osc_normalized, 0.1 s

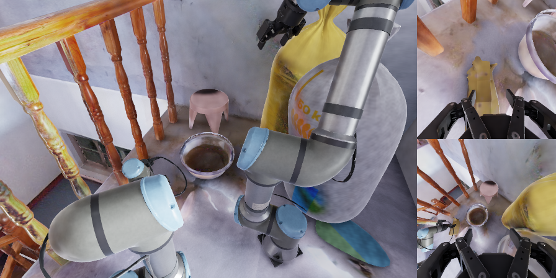R 373 -354 722, 48 3 -88, 3 -100 -2, 87. L 425 115 86, 32 -26 -91, -8 -96 25, 74. Camera -278 136 997, 69 -28 -67, -37 -93 0

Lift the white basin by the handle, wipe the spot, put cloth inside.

[0.000, 0.000, 0.000, 0.000, 0.000, 0.000, -0.99, -0.002, -0.007, -0.002, 0.000, 0.000, 0.000, -0.70]
